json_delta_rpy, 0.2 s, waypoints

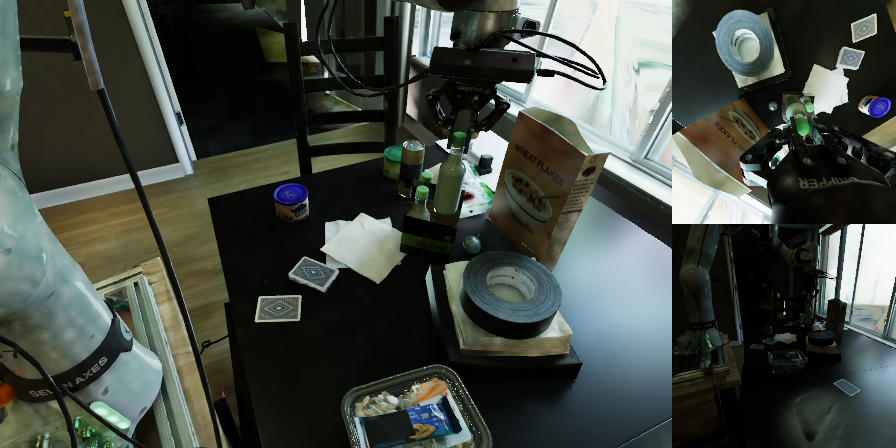R 651 23 285, -1 -1 -100, -65 76 0, 26. Camera 158 -398 628, 37 66 -65, 86 -51 -3

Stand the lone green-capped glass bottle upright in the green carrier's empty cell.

{"arm": {"position": {"x": 9.4, "y": 0.4, "z": -19.2}, "rotation": {"roll": 0.7, "pitch": -0.7, "yaw": -0.5}, "grip": 0.00}}
